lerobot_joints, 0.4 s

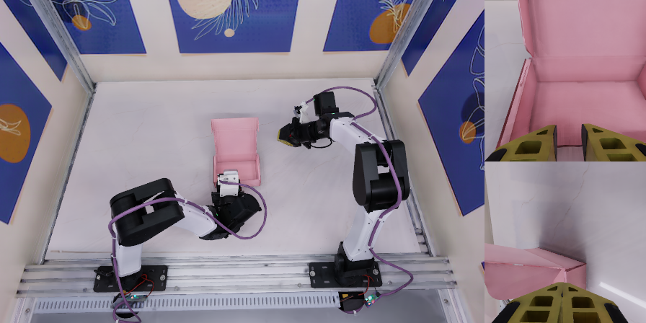R joints 6 108 73 -28 -44 25, 412 -141 102, 24 73 -63, -1 -65 -76, 0. L joints -65 110 41 26 -61 -39, 288 28 50, 94 3 -33, 4 -100 0, 20. Camera -179 -11 955, 51 -1 -86, -2 -100 0
{"right_j1.pos": 6.5, "right_j2.pos": 107.9, "right_j3.pos": 73.2, "right_j4.pos": -28.3, "right_j5.pos": -44.2, "right_j6.pos": 25.3, "right_grip.pos": 0, "left_j1.pos": -65.5, "left_j2.pos": 109.8, "left_j3.pos": 41.3, "left_j4.pos": 25.9, "left_j5.pos": -60.5, "left_j6.pos": -38.6, "left_grip.pos": 21}

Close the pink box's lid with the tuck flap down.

{"right_j1.pos": 5.7, "right_j2.pos": 123.5, "right_j3.pos": 85.5, "right_j4.pos": -24.3, "right_j5.pos": -65.8, "right_j6.pos": 27.8, "right_grip.pos": 0, "left_j1.pos": -65.3, "left_j2.pos": 109.6, "left_j3.pos": 41.4, "left_j4.pos": 23.9, "left_j5.pos": -59.5, "left_j6.pos": -38.4, "left_grip.pos": 21}
